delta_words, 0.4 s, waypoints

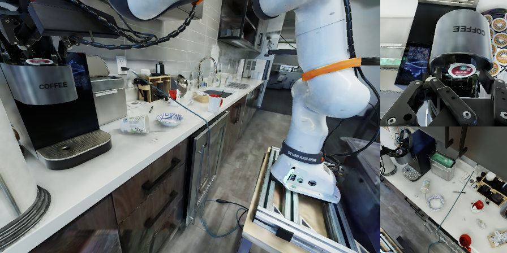R -345 14 405, -58 70 42, -51 9 -86, 62. Camera 334, 3 41 91, 100 -7 0

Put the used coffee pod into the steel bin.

R left 20 down 16 away 5 tipaway 0 close 1
